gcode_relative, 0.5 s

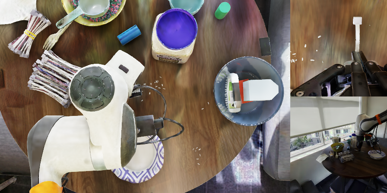R 655 29 46, 2 0 -100, -19 98 -1, 4. Camera 614 -64 852, 5 3 -100, 0 -100 -3

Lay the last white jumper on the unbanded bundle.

G91 G1 X-0.3 Y-0.4 Z4.0 A0.2 B-0.1 C0.1 S0.0
